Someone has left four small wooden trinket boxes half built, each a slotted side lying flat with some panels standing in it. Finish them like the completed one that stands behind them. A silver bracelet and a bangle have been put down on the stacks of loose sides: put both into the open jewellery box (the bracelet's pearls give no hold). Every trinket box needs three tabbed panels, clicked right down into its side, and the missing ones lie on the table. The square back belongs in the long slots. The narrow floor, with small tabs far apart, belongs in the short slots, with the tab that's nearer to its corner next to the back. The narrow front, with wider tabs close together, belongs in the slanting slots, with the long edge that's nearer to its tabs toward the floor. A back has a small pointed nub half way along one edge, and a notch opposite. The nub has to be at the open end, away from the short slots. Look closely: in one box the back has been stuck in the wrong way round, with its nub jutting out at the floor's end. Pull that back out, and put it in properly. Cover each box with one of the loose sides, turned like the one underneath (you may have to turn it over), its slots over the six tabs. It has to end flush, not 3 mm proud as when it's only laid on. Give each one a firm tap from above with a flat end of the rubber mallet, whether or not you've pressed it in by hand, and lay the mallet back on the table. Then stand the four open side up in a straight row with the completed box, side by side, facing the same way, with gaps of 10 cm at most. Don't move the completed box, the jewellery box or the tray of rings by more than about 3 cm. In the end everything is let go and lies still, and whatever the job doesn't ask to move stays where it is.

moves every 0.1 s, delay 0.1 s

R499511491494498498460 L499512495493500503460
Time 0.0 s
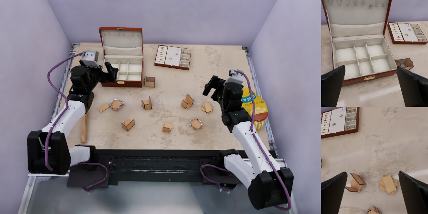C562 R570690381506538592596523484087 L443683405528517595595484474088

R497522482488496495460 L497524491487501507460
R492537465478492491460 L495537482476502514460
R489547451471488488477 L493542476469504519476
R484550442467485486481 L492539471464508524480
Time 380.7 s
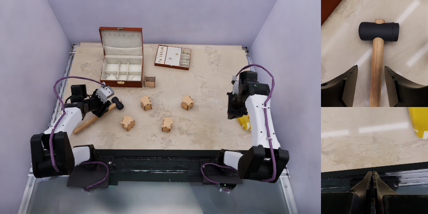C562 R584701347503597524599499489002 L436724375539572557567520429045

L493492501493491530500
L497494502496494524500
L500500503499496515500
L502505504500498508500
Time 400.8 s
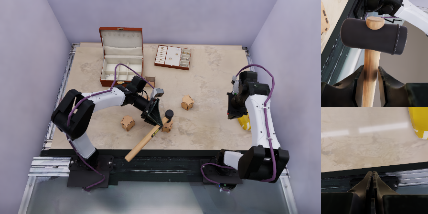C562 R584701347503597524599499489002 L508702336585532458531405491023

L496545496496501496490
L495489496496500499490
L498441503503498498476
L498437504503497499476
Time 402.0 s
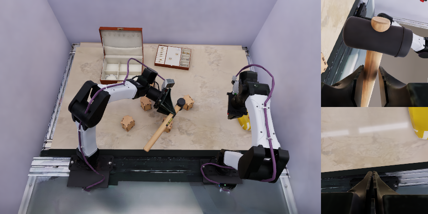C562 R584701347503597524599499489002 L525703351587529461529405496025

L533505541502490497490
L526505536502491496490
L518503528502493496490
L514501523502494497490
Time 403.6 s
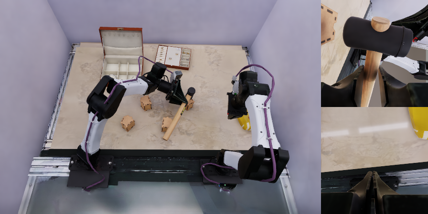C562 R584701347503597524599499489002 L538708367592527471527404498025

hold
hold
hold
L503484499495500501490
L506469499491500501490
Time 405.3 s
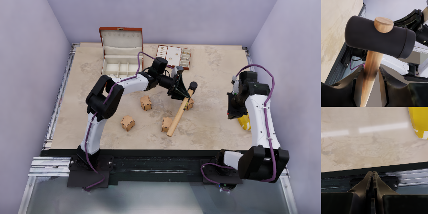C562 R584701347503597524599499489002 L540701370592527473529405504025

L441504553511477521490
L433498558514476523490
L432494556515478525490
L433494552514481526490
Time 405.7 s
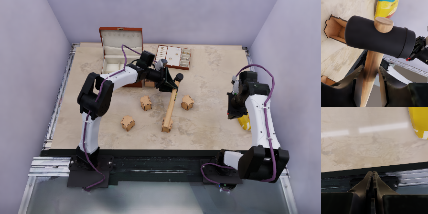C562 R584701347503597524599499489002 L524706388589546497546412507025

L430494546512483529490
L425496541510484532490
L417497532508485534490
L412499524507486536490
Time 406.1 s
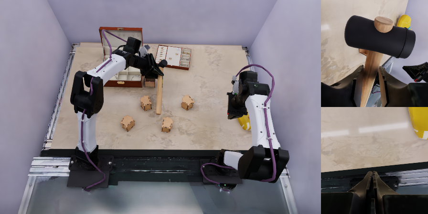C562 R584701347503597524599499489002 L504704407573565521565424507025

L407501508504488537490
L405498497502489537490
L407493482500492535490
L408485472500494532490
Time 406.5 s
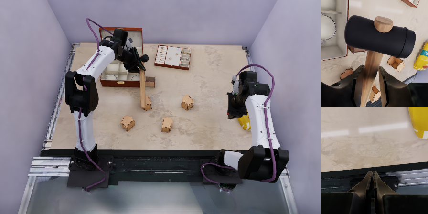C562 R584701347503597524599499489002 L479706415545583533584448515025

L411481461499496530490
L413483452497497528490
L414492442492498528490
L415500438488499528490
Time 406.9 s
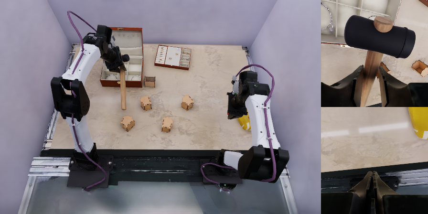C562 R584701347503597524599499489002 L454700409521590538593469521025

L415503437485500527490
L416503436483501527490
L417501437482502526490
L418499436481503525490
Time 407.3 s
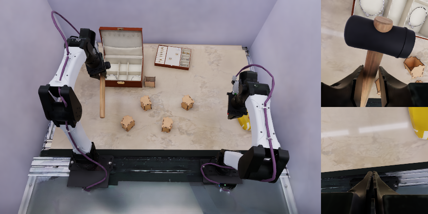C562 R584701347503597524599499489002 L430700397500595531596491526025

L425502443482502522490
L431504450484501519490
L453522465489501513490
L472538478494501509490
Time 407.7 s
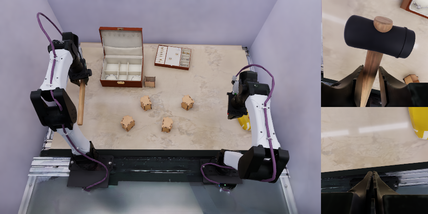C562 R584701347503597524599499489002 L409700387484596521595510528025

L488546483496502505490
L494545489498502504490
L495538492499502504490
L495535492499502504490
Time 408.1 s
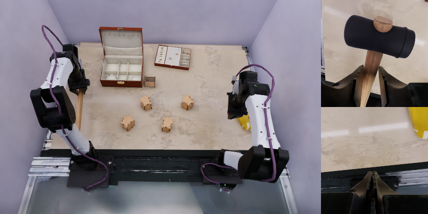C562 R584701347503597524599499489002 L405714383482597517595513528025

L496534490498502504490
L496535487496502503490
L497532485495502503490
L496528483493501503490
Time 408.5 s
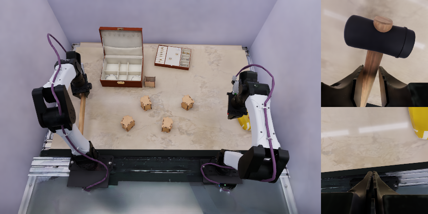C562 R584701347503597524599499489002 L405723384481596519595513528025

L497524482492501502490
L497520480491501502490
L498516479491501502490
L498513479491501502490
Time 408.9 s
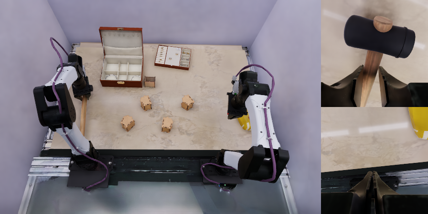C562 R584701347503597524599499489002 L405727384481596519595513528025

L498511479492501502490
L498511480492501502490
L498511479492501502490
L498510479492501502490
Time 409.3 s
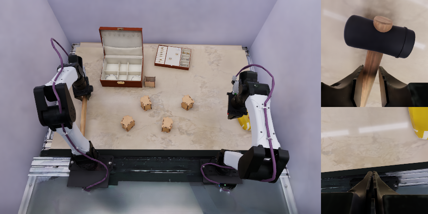C562 R584701347503597524599499489002 L405728384481596519595513528025

L498508481492501502490
L497504487494501502490
L497501492496501502490
L499501494497501501490
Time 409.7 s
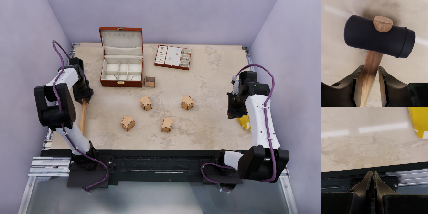C562 R584701347503597524599499489002 L405730380480597515595515526025

L500501495
L500501496
L501501498
hold
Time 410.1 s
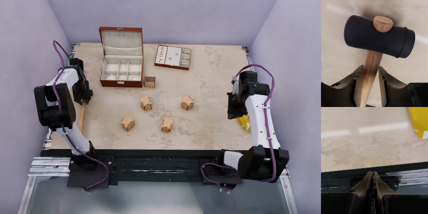C562 R584701347503597524599499489002 L404730379480597513595517525025

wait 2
L500502501
L500503502501499500490
L500506502501498499490
L500508502
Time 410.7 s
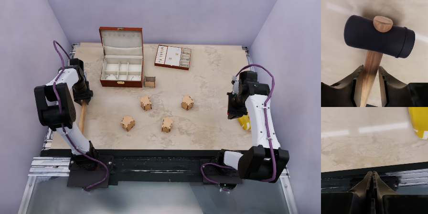C562 R584701347503597524599499489002 L404731378480597512595517525025

L500507504
L500507505502497499490
L499507506502497499490
L499507506502496499490
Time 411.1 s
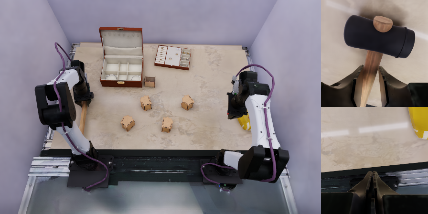C562 R584701347503597524599499489002 L405733377480598509595517525025

L499507505502496499490
L499504505503497499490
L499502505503497499490
L499500506503497499490
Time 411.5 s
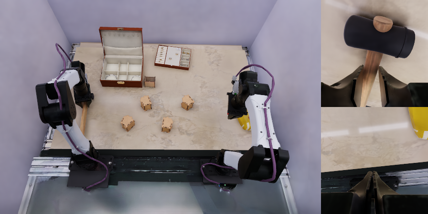C562 R584701347503597524599499489002 L404735377480598508595517525025

L500500507503497499490
L500500507504497499490
L500500507504498499490
L500499507503498499490
L500499505
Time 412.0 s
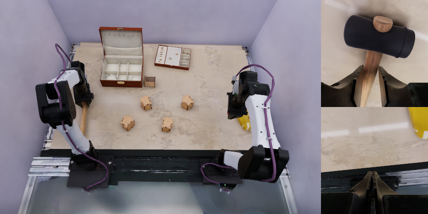C562 R584701347503597524599499489002 L404735377480598509595517527025

L501499503
L501499502
L501499502
L501499502
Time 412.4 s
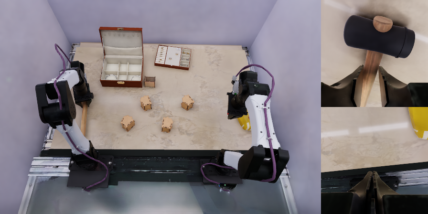C562 R584701347503597524599499489002 L404735377480598509595516528025

L501499502
L500499502
L500499502
L500499502
L500499502
L500499502
L500499502
L500499502
L500499502
L500499502
L500499502
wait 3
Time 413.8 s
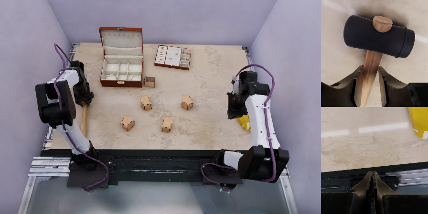C562 R584701347503597524599499489002 L404735378481598511595515528025

hold
hold
R494500499498504500540 L500500497499500500521
R487501498496508501540 L500500496499500500522
R468503500491511502540 L500494494498500500520
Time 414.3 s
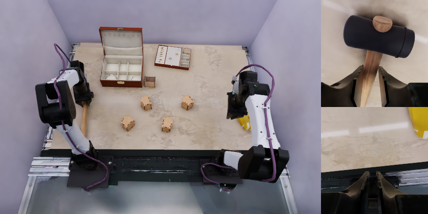C562 R583701347503597523599500488026 L404735378481598511595515528034

R452505501486513503536 L501489491496500500500
R434505504482514504531 L501480491496500500500
R424504505481515505518 L502472489496500500500
R420503505480516505500 L501471490
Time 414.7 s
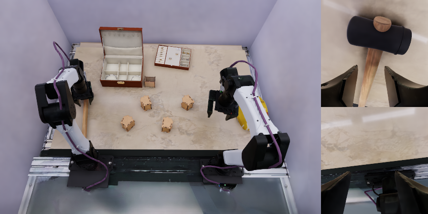C562 R568703348501599510599501484075 L404732379481598510595515528045

R417503504479515505500 L501471491499500500500
R417503502477515505500 L500476493
R417503500476514505500 L500482494501500501500
R423502500478512504500 L501487494
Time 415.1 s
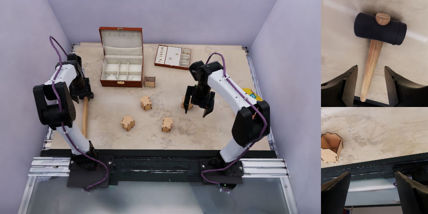C562 R543706353497600492597501477075 L404726380481598510595515528045

R429502500480510503500 L501491493
R446506500485507502500 L501493493
R459511500490505502500 L500493493
R478515495493504500500 L500493493
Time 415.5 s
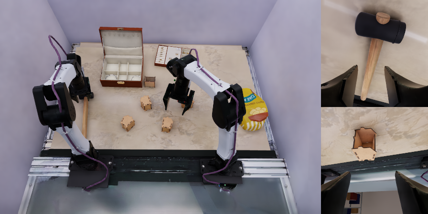C562 R522709357492597478596501471075 L404725380481598511595515528045

R489515495496502500500 L500494494
R494512495497501500500 L500497495
R498511491496501499500 L500501496
R499509489495501498500 L499503496
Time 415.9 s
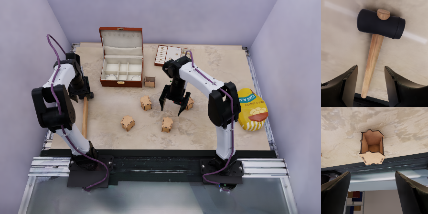C562 R518713357491597477595501469075 L404722379481597512595515528045

R499507490495501498500 L499503497
R498504491496500499500 L500503498
R498504491496500499500 L500503498
R498504491496500499500 L500503498
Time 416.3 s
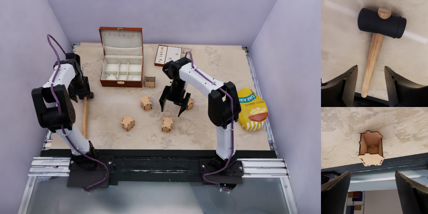C562 R519714357492597476595500469075 L404722379480597512595516529045

R498504491496500499500 L500503498
R499504492496500499500 L500503498
R500503494497501499500 L501503499
R501502496 L500502499
R501500498
